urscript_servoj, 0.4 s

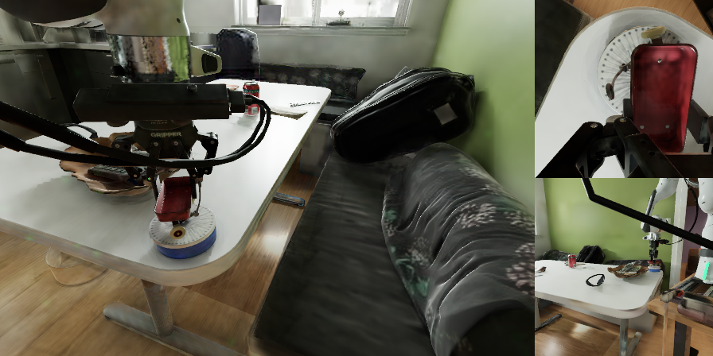R joints -4 17 -16 -142 19 158 -91, 432 -187 80, 0 1 -100, -79 62 1, 50. Camera 263 -514 307, 66 56 -50, 65 -76 3
servoj([-0.0750, 0.2961, -0.2878, -2.4749, 0.3314, 2.7540, -1.5798])
rq_move(110)

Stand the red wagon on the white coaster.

servoj([-0.0827, 0.3308, -0.2729, -2.4602, 0.3534, 2.7784, -1.5890])
rq_move(225)
